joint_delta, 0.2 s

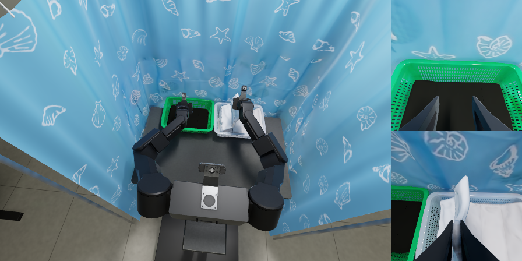R joints -55 20 45 -76 -45 -31 60, 658 -158 279, 73 12 -67, 9 -99 -9, 9. L joints 51 -22 -56 73 51 41 -34, 663 167 205, 85 -1 -53, 2 -100 4, 40. Camera -161 42 1257, 51 3 -86, 9 -100 2

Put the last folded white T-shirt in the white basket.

R522538544519540538471491 L500500500500500500500499
